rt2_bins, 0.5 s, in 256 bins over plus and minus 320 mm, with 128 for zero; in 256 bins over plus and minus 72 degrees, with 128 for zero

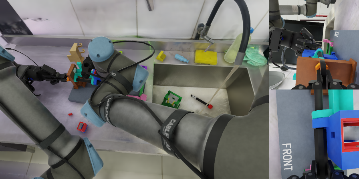R 457 181 346, 19 11 -98, 98 -12 17, 21. L 484 420 341, -10 -99 0, -12 1 -99, 8. Camera 73 10 1020, 47 8 -88, 9 -100 -4

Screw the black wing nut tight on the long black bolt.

0 128 128 128 128 128 128 255 128 128 128 127 120 127 254
